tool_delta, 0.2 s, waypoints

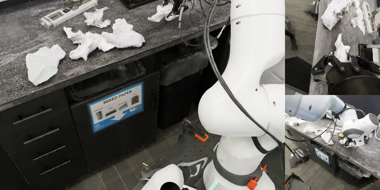R 105 733 1133, -50 87 1, -53 -32 79, 49. Camera 812, 0 75 66, 100 0 0

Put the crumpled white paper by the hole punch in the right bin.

R513490486503501503459
